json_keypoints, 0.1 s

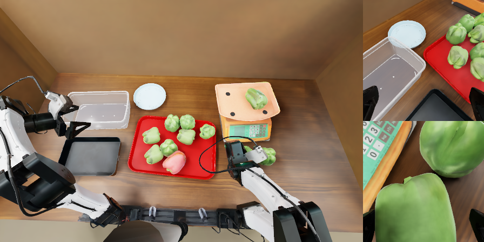R 246 -297 53, 45 -51 -73, -86 -48 -19, 93. L 318 375 272, 54 -60 -59, -73 -69 3, 96. Camera -4 -12 845, 48 2 -88, 3 -100 0
{"right": {"points": [191.4, -236.4, 141.5, 294.1, -270.1, 64.4, 197.0, -324.6, 42.5]}, "left": {"points": [252.7, 446.5, 342.6, 275.9, 335.0, 273.4, 360.1, 414.7, 270.4]}}

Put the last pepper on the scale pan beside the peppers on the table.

{"right": {"points": [190.4, -232.0, 204.0, 303.5, -259.9, 140.0, 212.5, -321.4, 108.2]}, "left": {"points": [252.7, 446.5, 342.8, 275.9, 335.0, 273.6, 360.2, 414.6, 270.7]}}
